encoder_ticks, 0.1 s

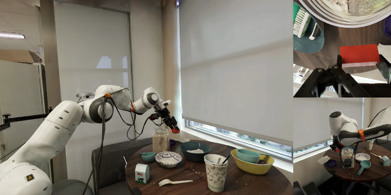R joints 29 40 -8 -61 -26 116 37, 788 235 133, 44 -31 -84, 14 95 -28, 60. Camera 167 -568 416, 45 89 -5, 89 -45 -4
2381,2504,1952,1353,1757,3372,2465,60

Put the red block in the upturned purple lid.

2445,2547,1910,1394,1705,3394,2637,20
